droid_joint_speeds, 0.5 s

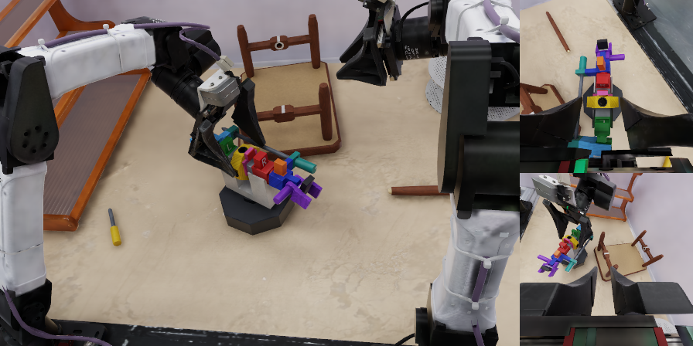R joints -4 95 80 -38 -76 -67, 384 -169 254, 20 96 -20, 96 -15 24, 26. L joints -28 121 104 -71 59 90, 302 -3 139, -42 -75 -51, -87 49 -1, 77. Camera -250 -196 701, 65 21 -73, 14 -98 -16

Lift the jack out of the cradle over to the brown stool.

[0.00, 0.00, 0.00, 0.00, 0.00, 0.00, 0.71, 0.01, 0.01, -0.03, 0.02, 0.00, 0.02, 0.12]
